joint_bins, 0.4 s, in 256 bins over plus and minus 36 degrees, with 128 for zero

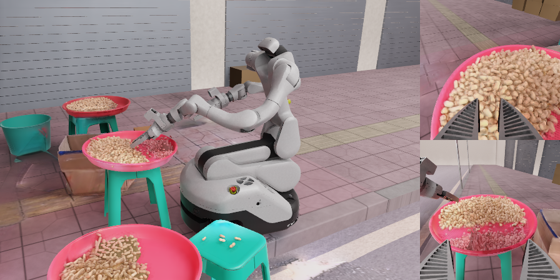R joints -143 3 8 -167 4 -24 8, 359 -247 622, 93 3 -35, 4 -100 1, 119. L joints 29 17 42 -89 -60 52 30, 728 -53 560, 73 -35 -59, -40 -91 5, 32. Camera 956 1752 1231, -32 -88 -34, -94 34 0

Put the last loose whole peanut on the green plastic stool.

128 128 128 128 128 128 128 253 119 133 138 131 121 129 126 70
